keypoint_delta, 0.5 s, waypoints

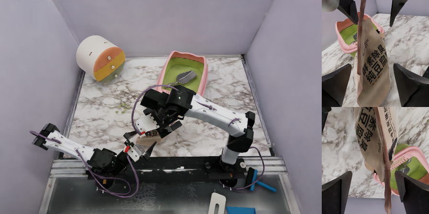R 8 690 327, -25 96 12, -56 -25 79, 80. L -71 723 257, 71 -9 70, 69 27 -67, 80. Camera 951, -1 87 49, 100 2 0

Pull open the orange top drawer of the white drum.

R505502501520502498516506508 L500495500504493495497500503
